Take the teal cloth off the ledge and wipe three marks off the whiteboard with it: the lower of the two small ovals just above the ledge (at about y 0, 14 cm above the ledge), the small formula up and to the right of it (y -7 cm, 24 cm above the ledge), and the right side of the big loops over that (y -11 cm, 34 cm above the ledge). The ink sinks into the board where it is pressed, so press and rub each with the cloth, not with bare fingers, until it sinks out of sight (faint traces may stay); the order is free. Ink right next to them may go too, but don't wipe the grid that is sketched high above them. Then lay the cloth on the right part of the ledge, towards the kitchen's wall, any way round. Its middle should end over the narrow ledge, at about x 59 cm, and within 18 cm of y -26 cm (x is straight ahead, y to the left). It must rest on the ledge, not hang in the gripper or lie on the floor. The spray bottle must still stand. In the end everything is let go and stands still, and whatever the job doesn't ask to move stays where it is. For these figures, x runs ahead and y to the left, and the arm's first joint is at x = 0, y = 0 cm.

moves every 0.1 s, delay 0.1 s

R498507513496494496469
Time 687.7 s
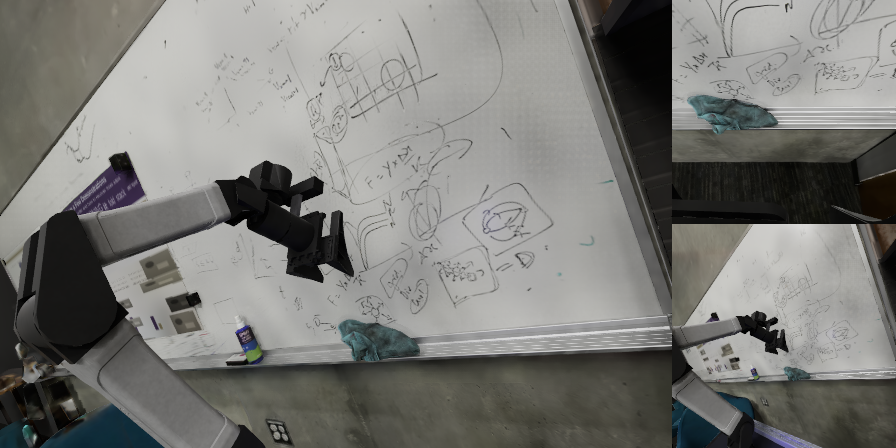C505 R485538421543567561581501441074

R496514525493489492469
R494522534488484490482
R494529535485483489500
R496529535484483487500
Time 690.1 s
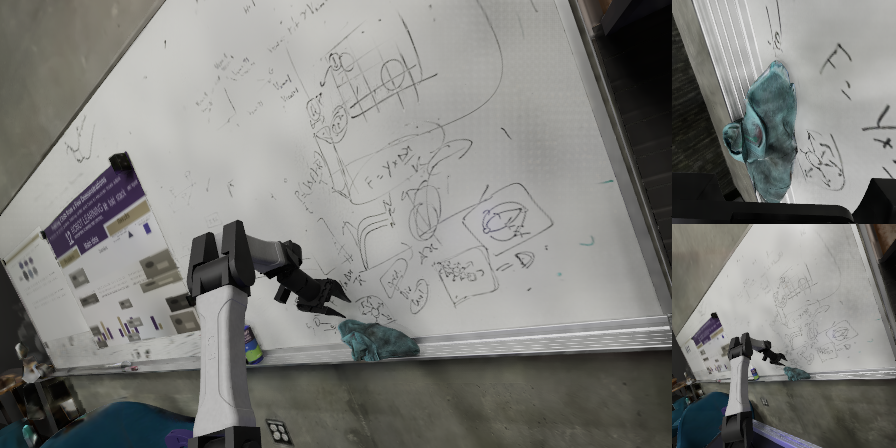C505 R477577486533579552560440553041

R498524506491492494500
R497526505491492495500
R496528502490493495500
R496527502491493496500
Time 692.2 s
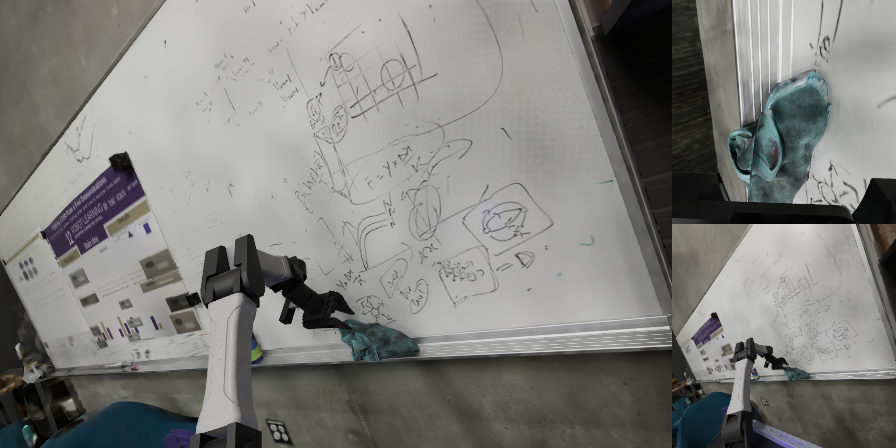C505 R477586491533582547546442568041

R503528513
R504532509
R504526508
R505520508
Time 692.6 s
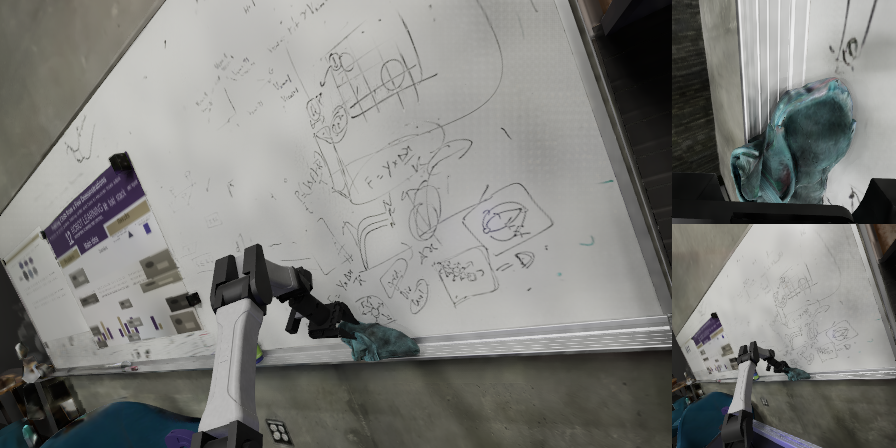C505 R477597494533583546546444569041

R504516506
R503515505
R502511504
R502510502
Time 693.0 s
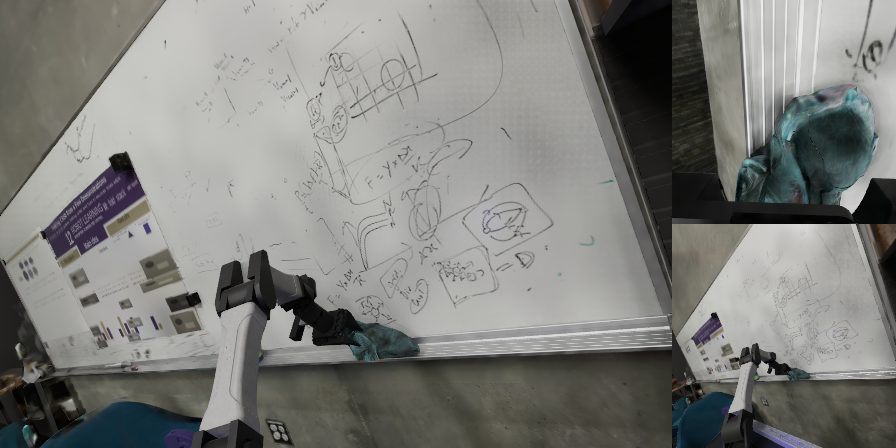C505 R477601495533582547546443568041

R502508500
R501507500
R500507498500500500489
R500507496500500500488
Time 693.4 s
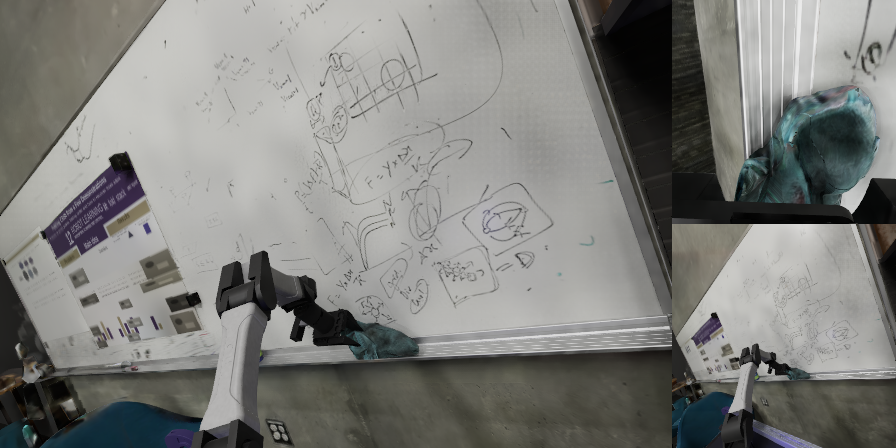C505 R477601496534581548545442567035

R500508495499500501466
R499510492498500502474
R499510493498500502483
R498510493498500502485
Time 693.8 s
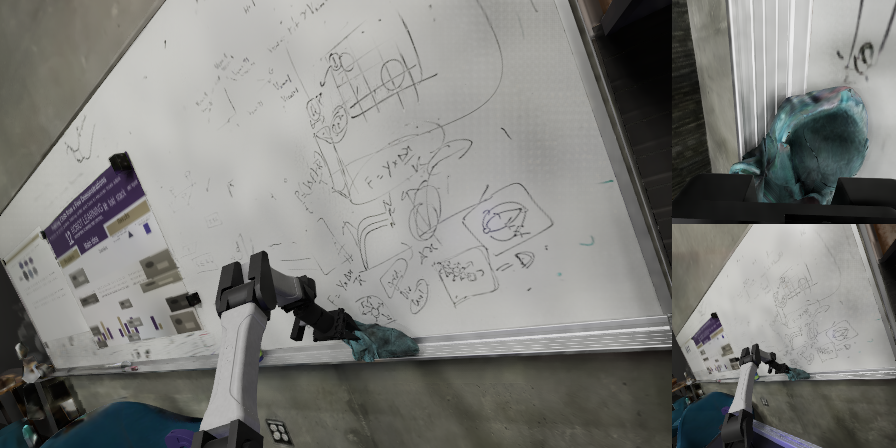C505 R478601496535580549545440566017

R498510493498500502485
R498510493498500502485
R497505493498500502490
R497500492498500502490
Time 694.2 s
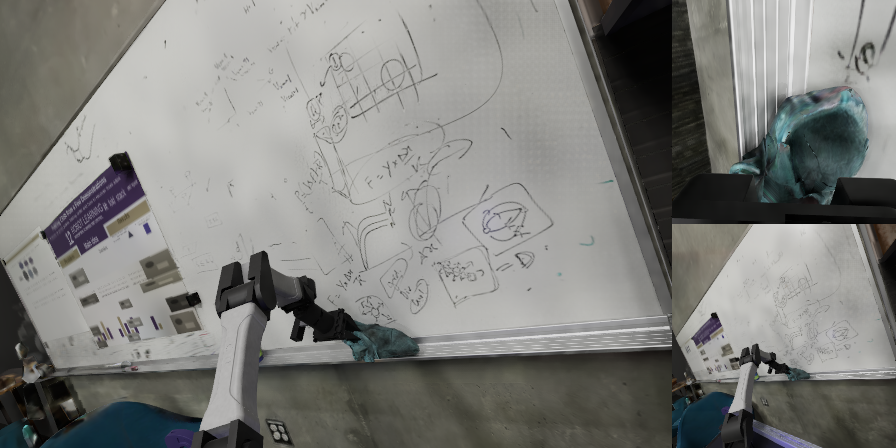C505 R478601496535580549544440566017

R496490490498500502490
R496482489498500502490
R496483491499500503490
R497484495
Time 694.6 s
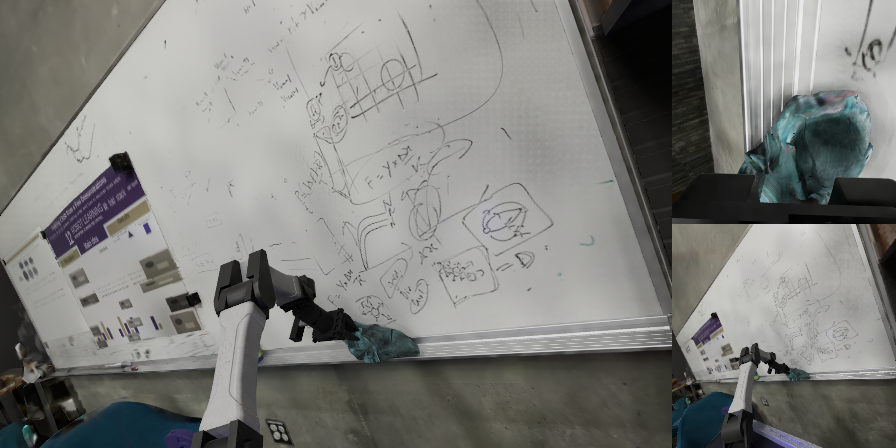C505 R478600494535582546544442569015

R498486498502501502490
R498486498
R499485498
R499486498502501502490
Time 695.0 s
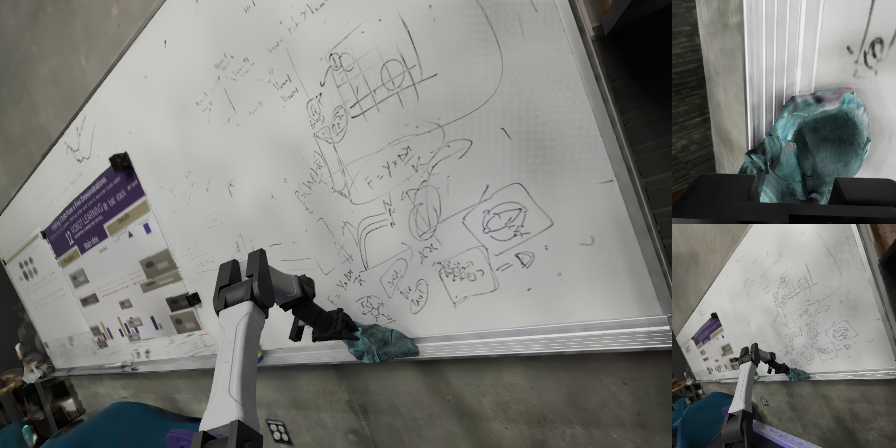C505 R477600493535582546544443569015

R499487500502501502490
R499489501502501502490
R499491503
R500492503
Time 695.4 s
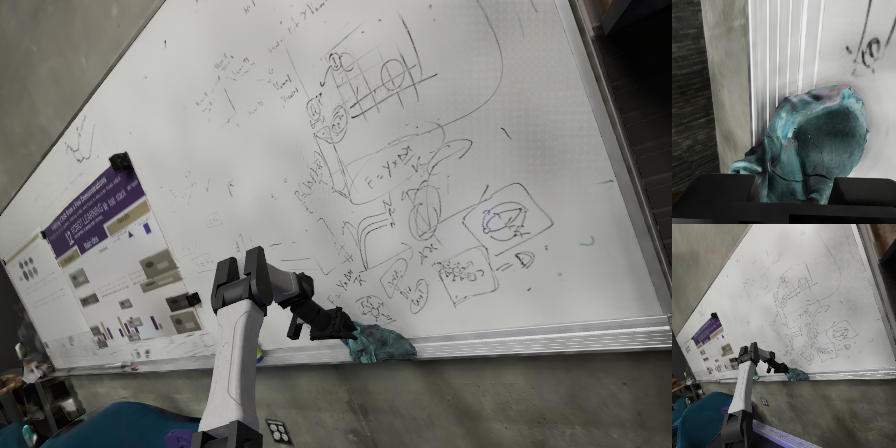C505 R476598493533583545546444569015

R501493503
R501494503
R501495503
R501496502
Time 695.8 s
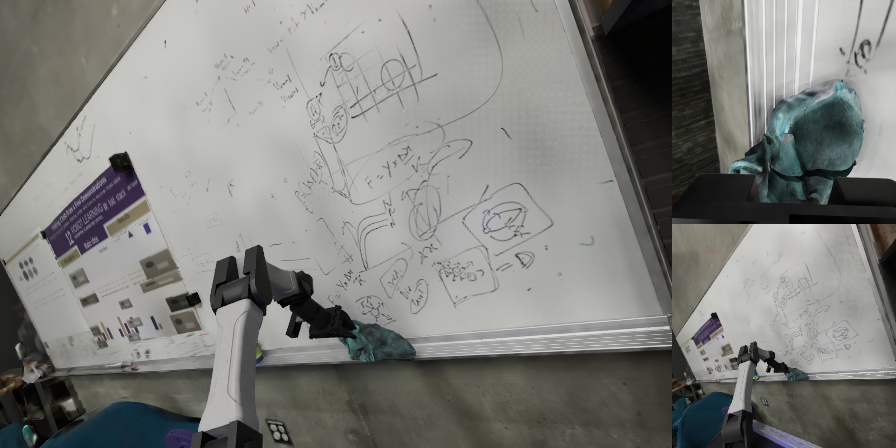C505 R476598493533583546546444569015

R501496503
R501496503
R501496503
R501496503
R501496502
R501498501
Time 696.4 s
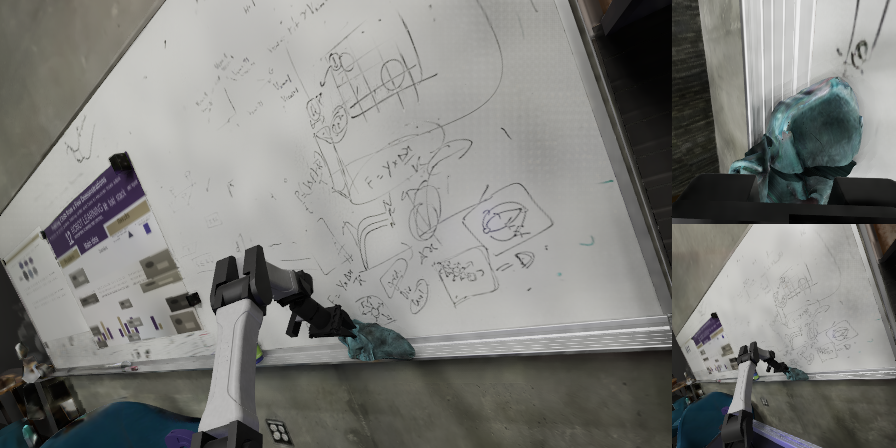C505 R476597493533582546546443568015

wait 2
R501502501
R502505502
R502506502
R501510502
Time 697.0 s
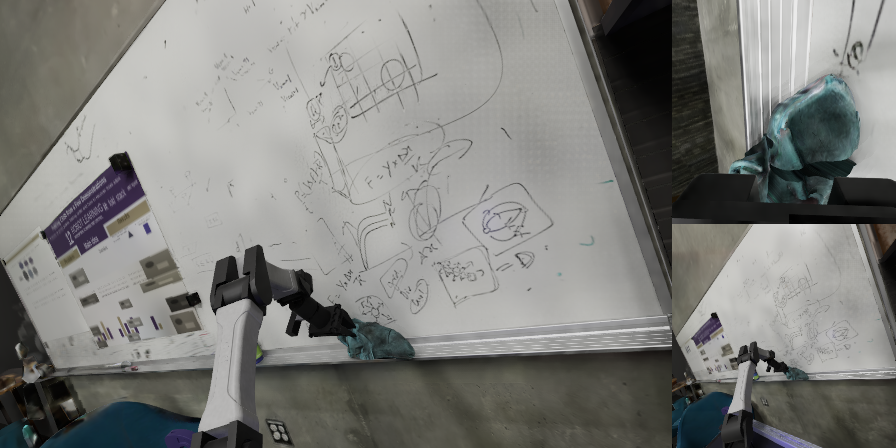C505 R476596494533582547546443568015

R501515501
R501514501
R501515500499500500525
R501516499498500500525
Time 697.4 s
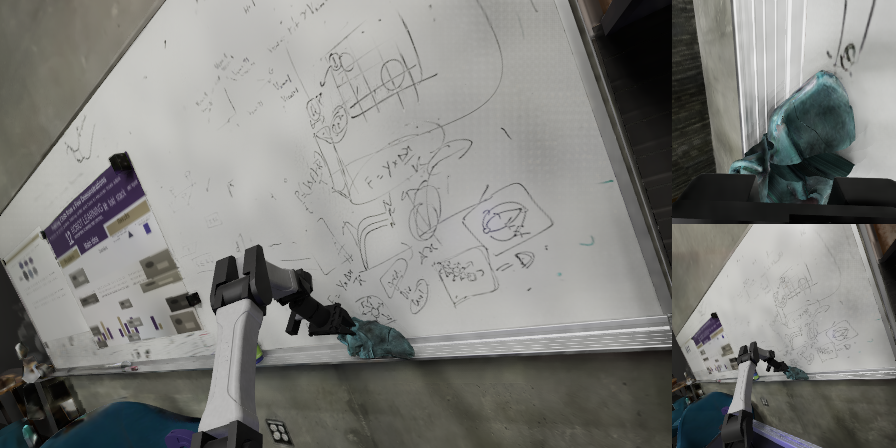C505 R477596494533581548546442567016

R501516498498500500522
R501516498
R501516498
R501516497
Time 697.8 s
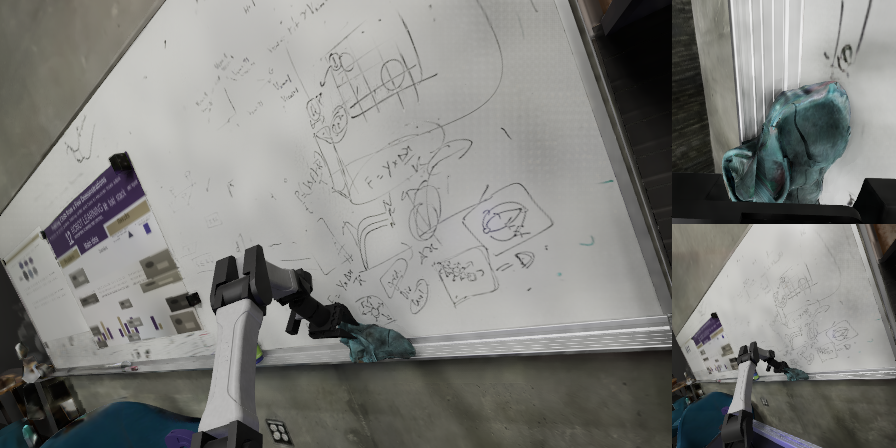C505 R477596495533581549546441566037

R501516497
R501516496
R501515496
R501509497
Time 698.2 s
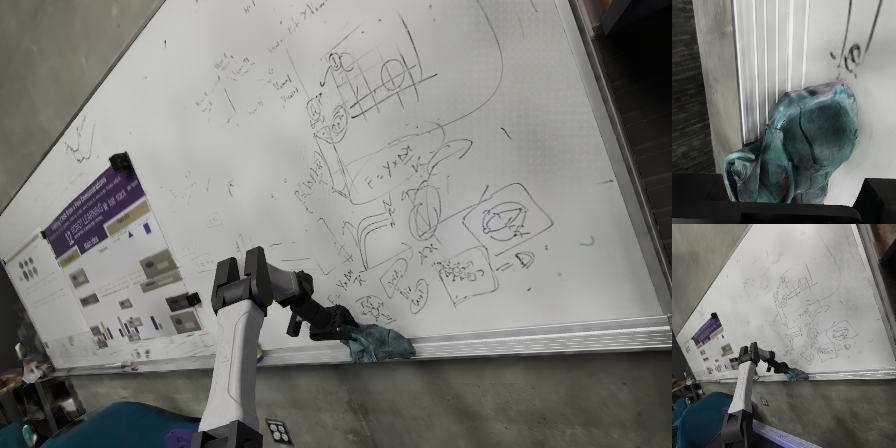C505 R477599494533582547546442567037

R501504498
hold
hold
hold
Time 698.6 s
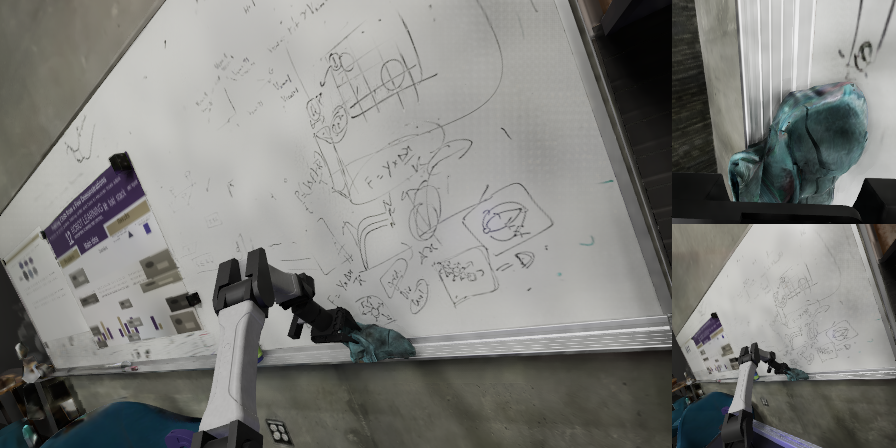C505 R477599494533582547546442568037

hold
R499501499
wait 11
R500503501
R500506503
R500509503
R501509505
R501506506
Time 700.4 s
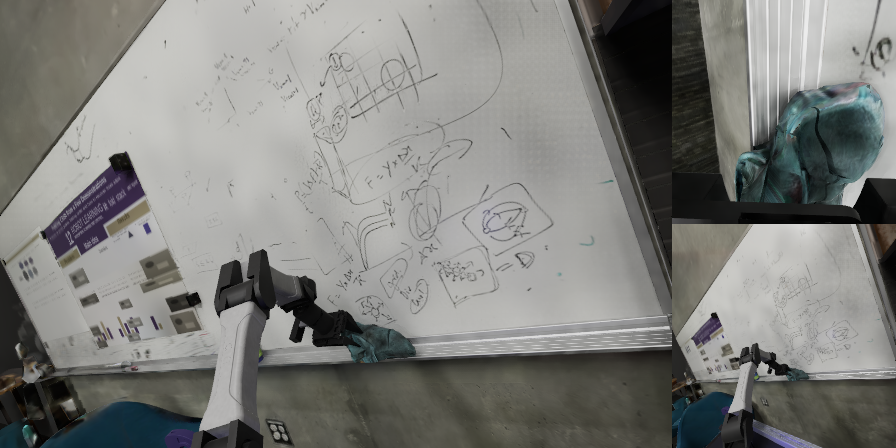C505 R477602494533582546546443569038

R500508506
R499507505
R498507504
R497506503501500501492
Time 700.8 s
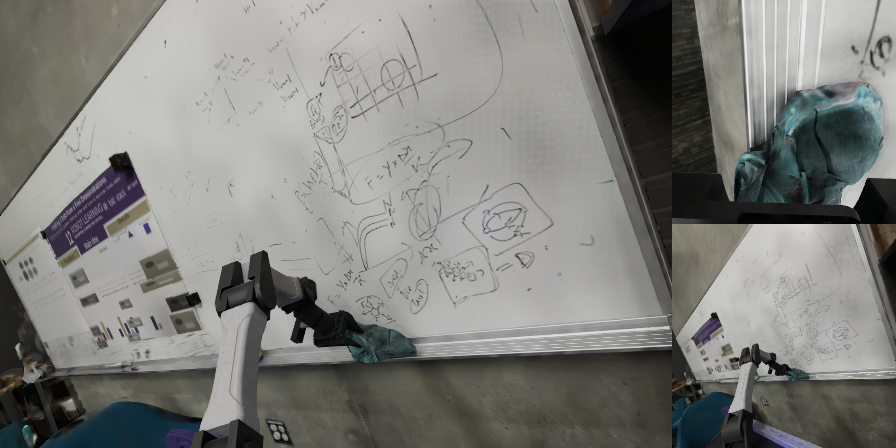C505 R478602494535582546545442568038

R496506501501500502492
R496507500500500502467
R496509498499499503473
R495509498499499503483
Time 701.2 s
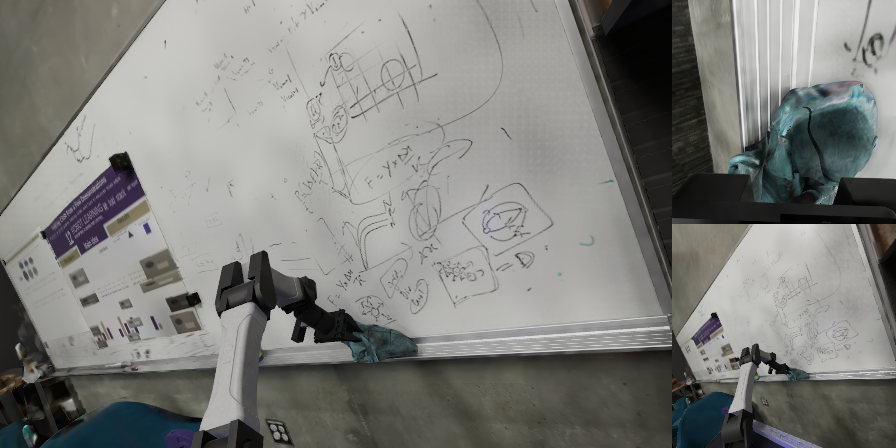C505 R479601495536580547545440567018

R495509498499499503484
R495509498499499503484
R495509498499500503484
R495504497499500503490
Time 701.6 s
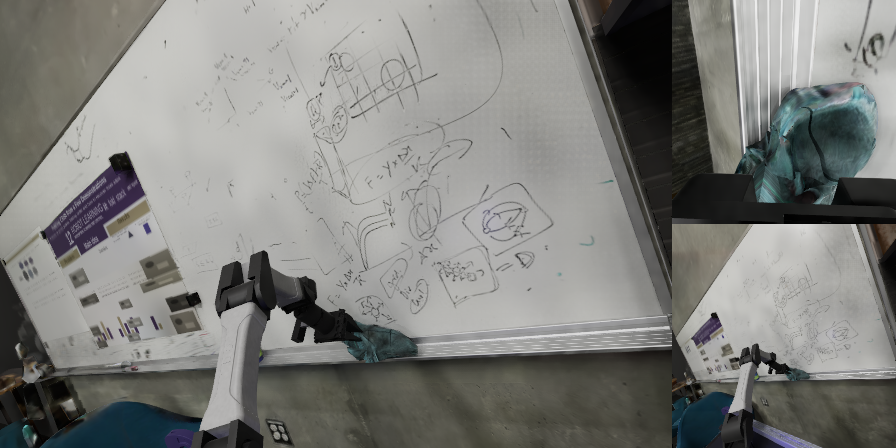C505 R479601495536580547544440567017

R495499497499500503490
R494490495499500503490
R493481494500500503490
R493481495
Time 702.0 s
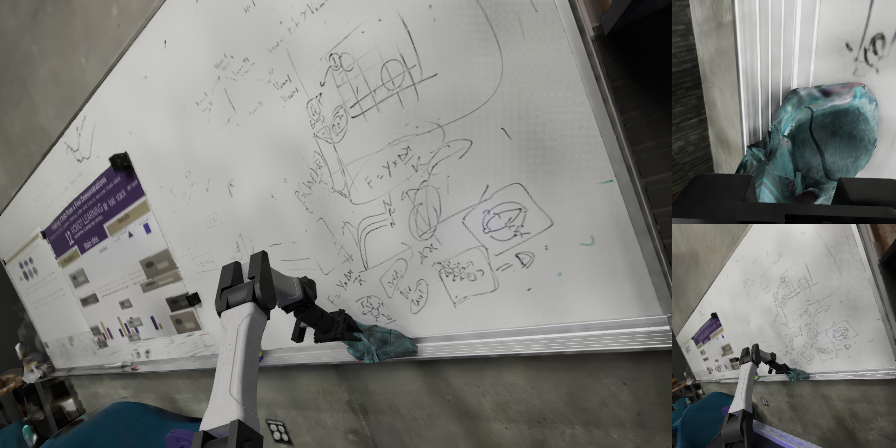C505 R478601494536581546545442568016

R494483497
R495484499
R495484500502500502490
R495483501502500502490
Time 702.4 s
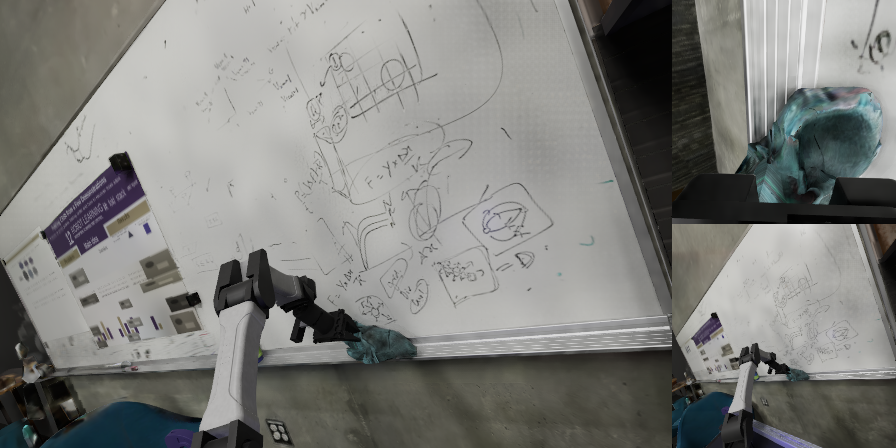C505 R478601493535582545545443569016

R496485502503500502490
R497487504503500501490
R498488504
R499489505
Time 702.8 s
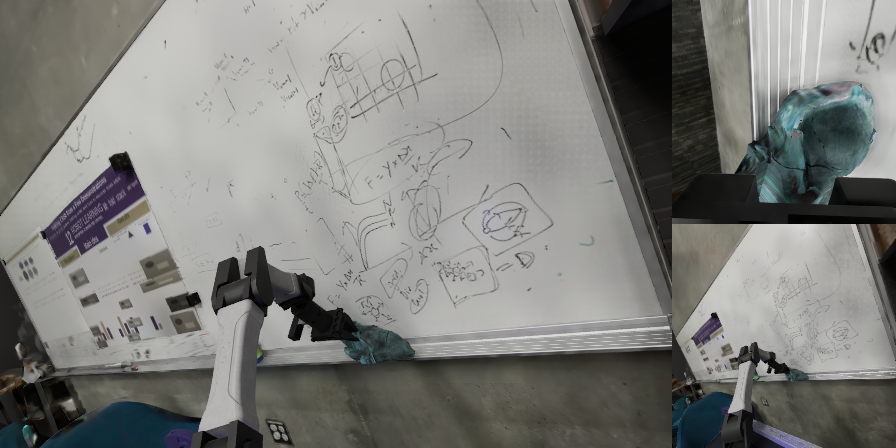C505 R477599492534583545546444569015

R500490505
R500491504
R501492504
R502492504
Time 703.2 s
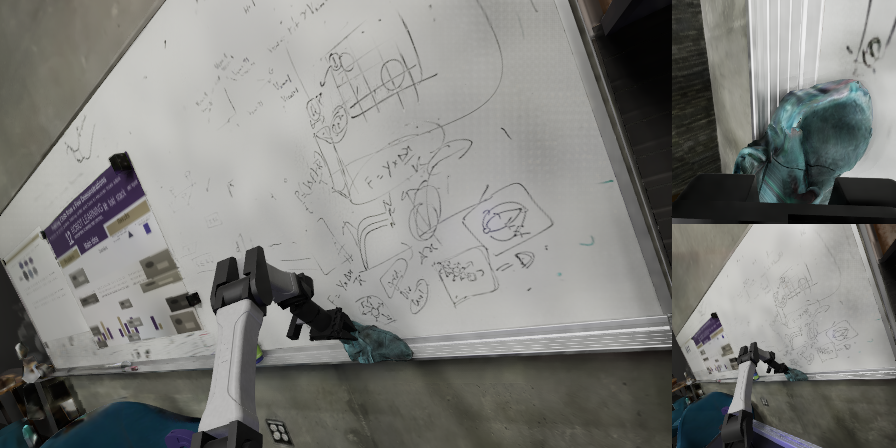C505 R476599492533583545546444569015

R502494503
R502494503
R502495503
R502495503
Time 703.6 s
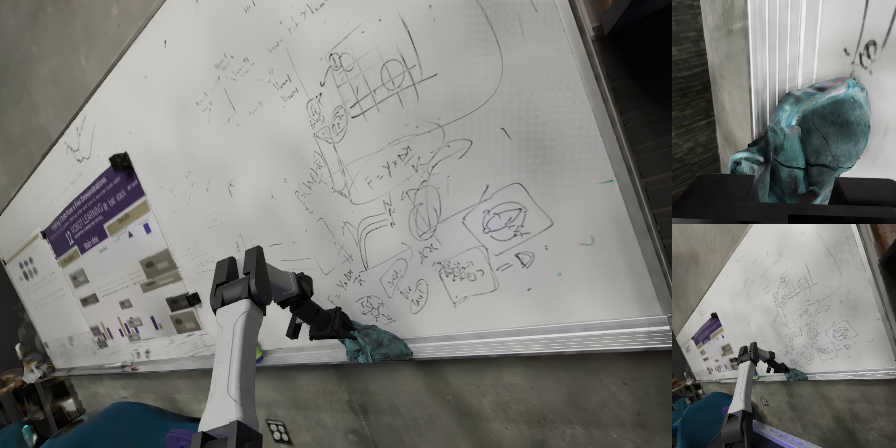C505 R476598492533583546546444569015

R502495503
R502495503
R502496502
R502498501
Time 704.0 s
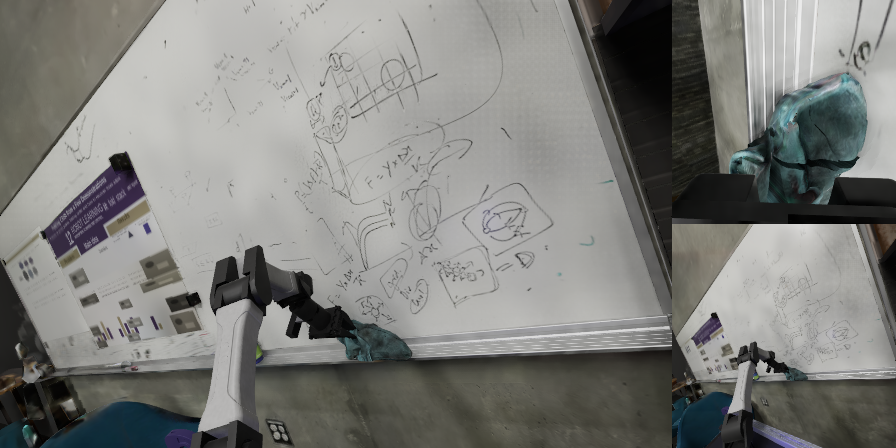C505 R476598493533582547546443568015

hold
hold
hold
hold
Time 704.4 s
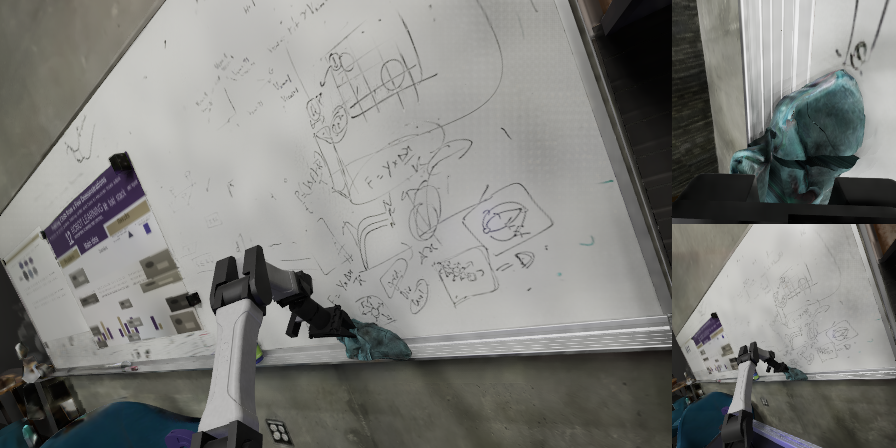C505 R476597493533582547546443568015

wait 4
R501504501
R502507503
R502510503
R502514501
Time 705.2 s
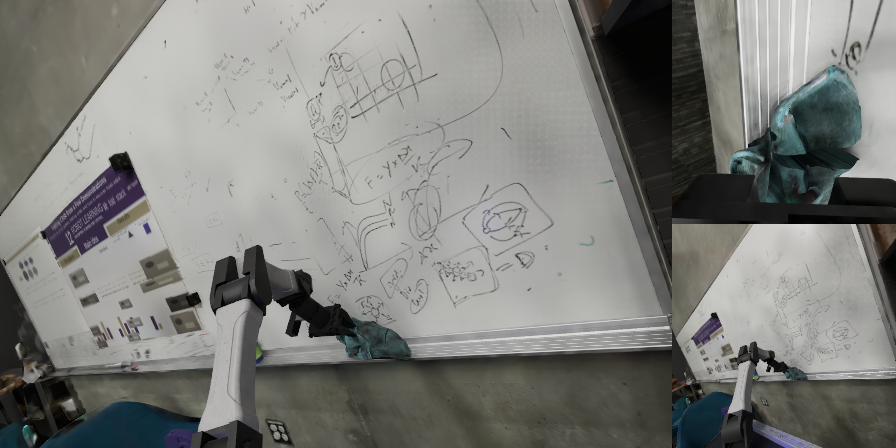C505 R477596495534581548545441567015

R502518498498501501524
R502519496497501501524
R502519496497501501522
R502519496497501501500
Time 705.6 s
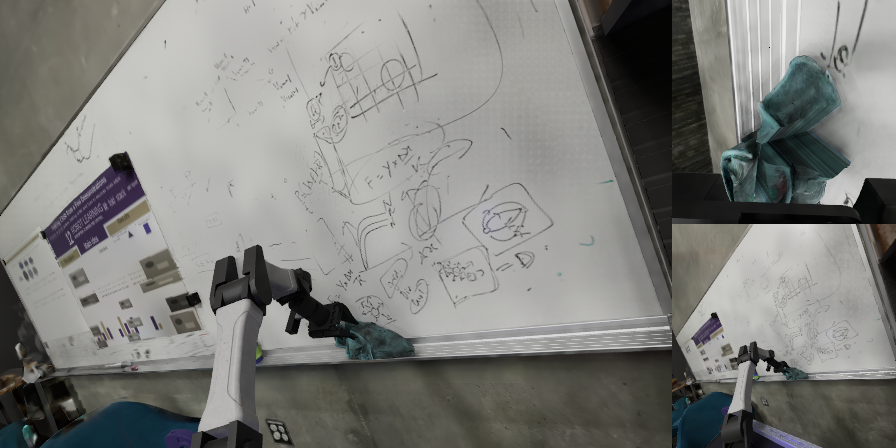C505 R477595495534580549545440566040

R501519496497501501500
R501519496497501501500
R501519496497500501500
R500519496497500501500
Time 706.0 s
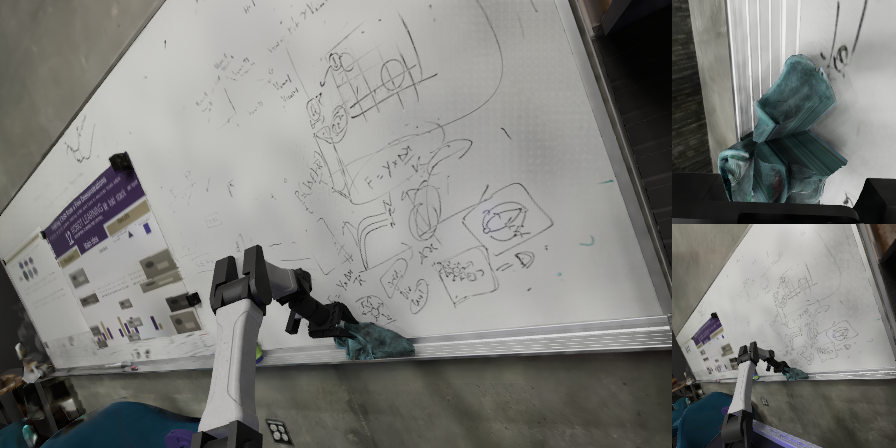C505 R477596495534580549545440566038

R498519499497500501500
R496515502
R497508503
R498505502
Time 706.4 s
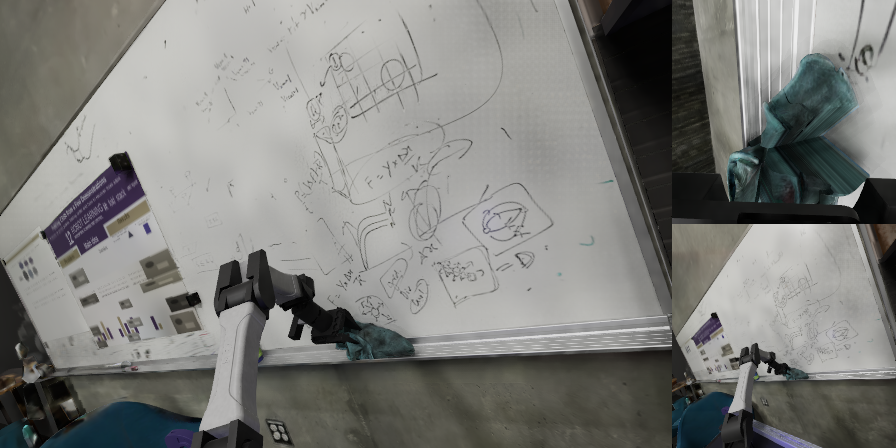C505 R477600496534581548545442567038

R498508501
R498511501
R498512500
R498513499
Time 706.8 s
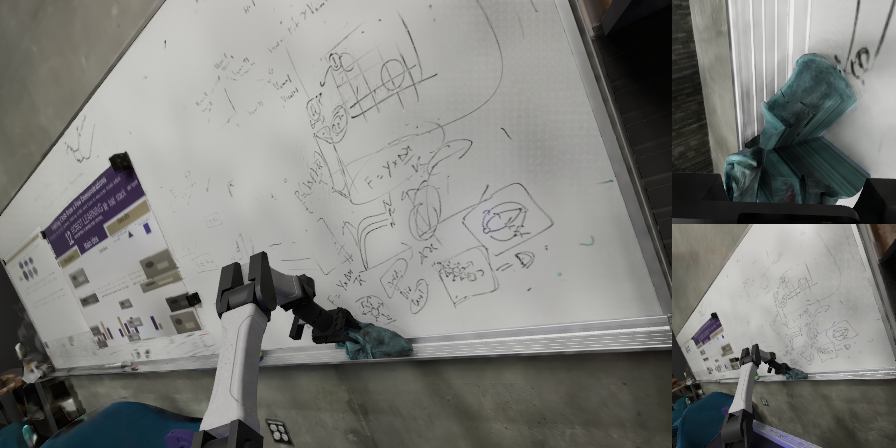C505 R477601497534581548545441567038

R498512498
R498509498
R498507499
R498506499
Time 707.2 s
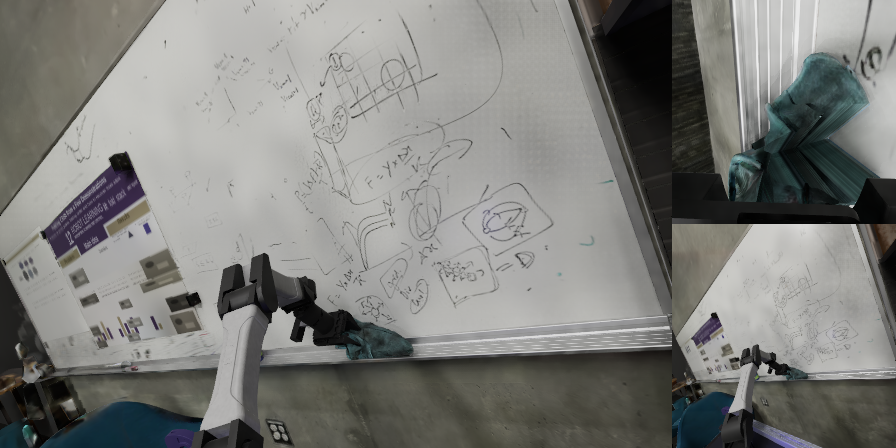C505 R477602497534581547545442567038

R498506499
R498506499
R498505499
R498504499
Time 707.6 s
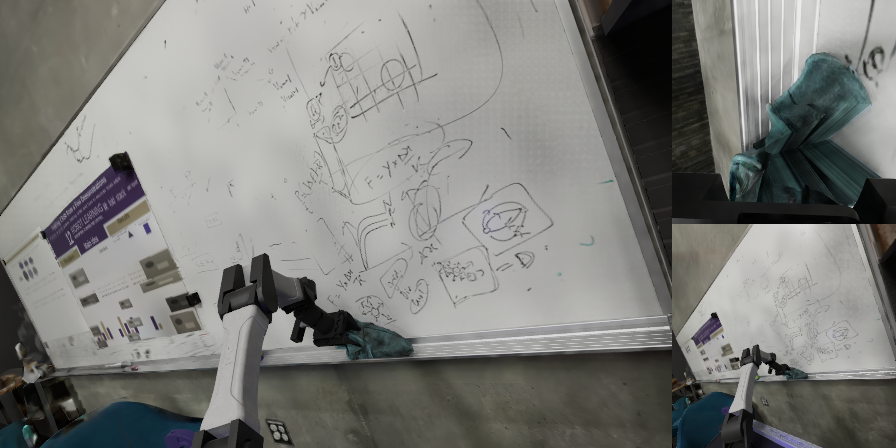C505 R477603497534581547545442568038

R498503499
R498502499
R498502500
R498502499
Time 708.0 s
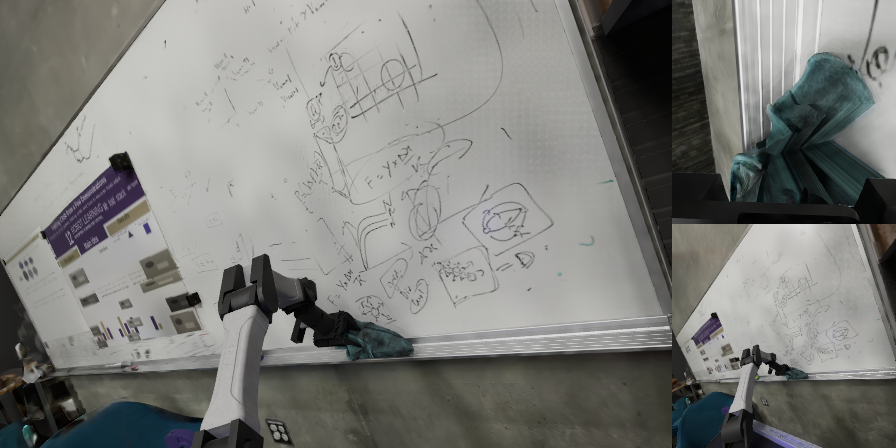C505 R477603496534581547546442567038

R499502499
hold
hold
hold
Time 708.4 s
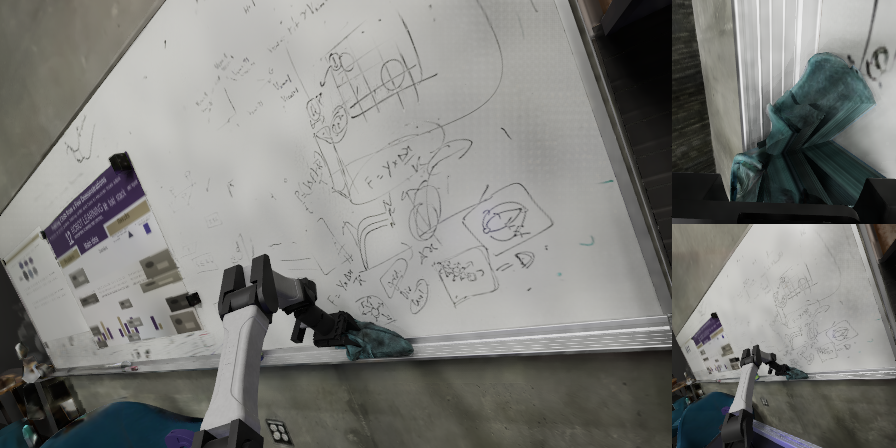C505 R477603496534581547546442567038

hold
hold
hold
hold
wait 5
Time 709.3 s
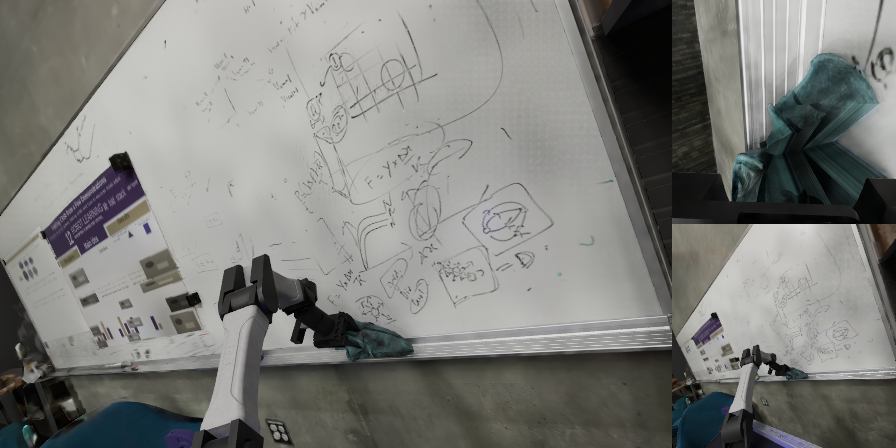C505 R477604496533582547546443568038

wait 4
R498493500
R497486500
R494486502
R492485506
R494488509
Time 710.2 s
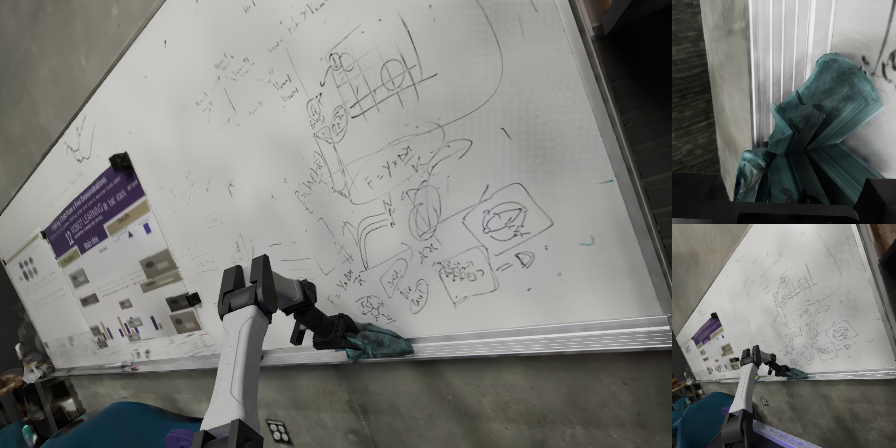C505 R475605495533583544546445570038

R498490511504501499500
R501493510504501499500
R502496509503501499500
R502495509503501499500
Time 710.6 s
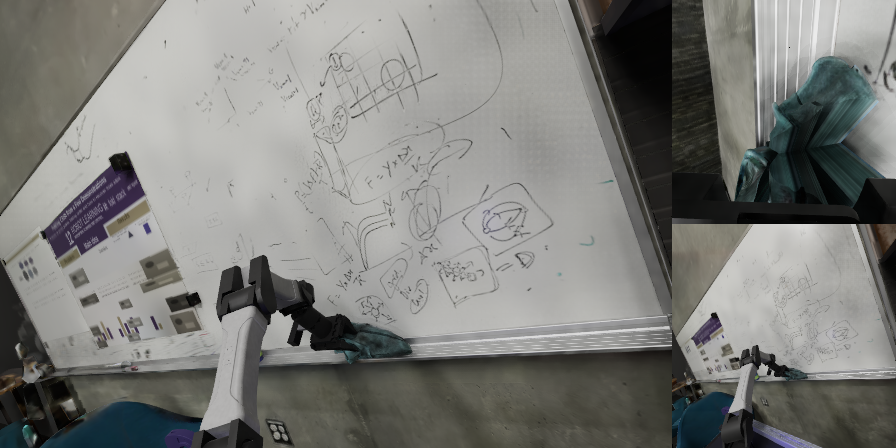C505 R474605495532583545546445569038

R502494509503501499500
R502493508503501499492
R502492508503501499492
R502492508503501499468
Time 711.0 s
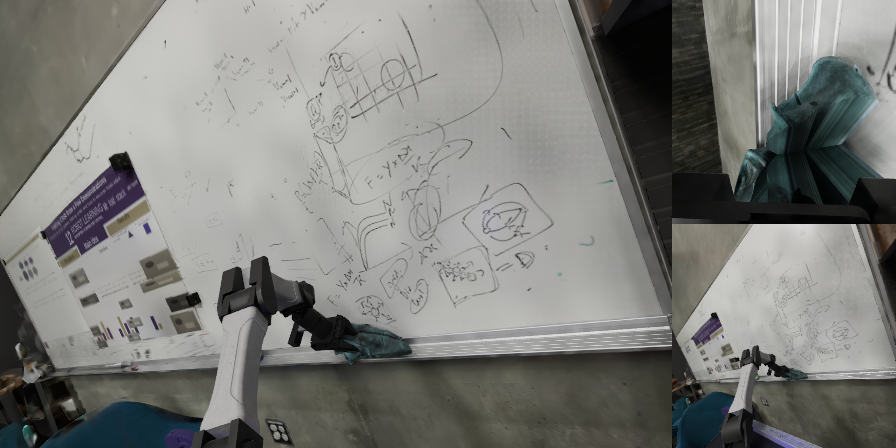C505 R474605496532583545546445569029

R502492508503501499472
R502493506502500499475
R502494503502500499475
R501496502501500499475
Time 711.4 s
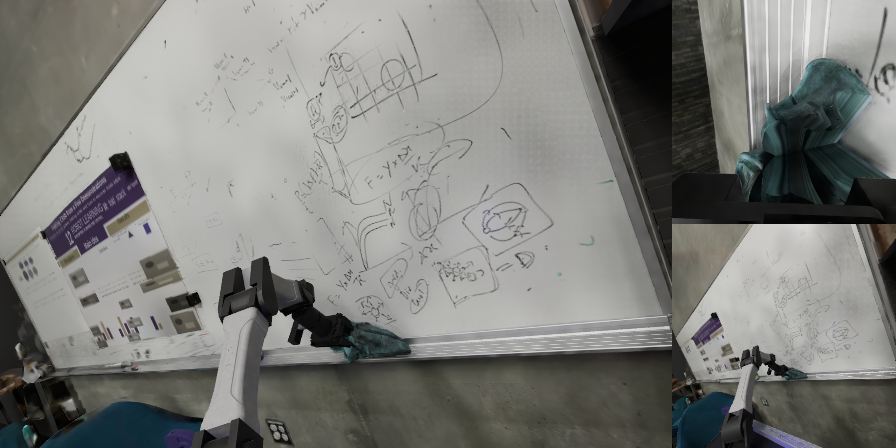C505 R474604497533582546546443568026

R501491500
R500487499
R498478497
R497469495
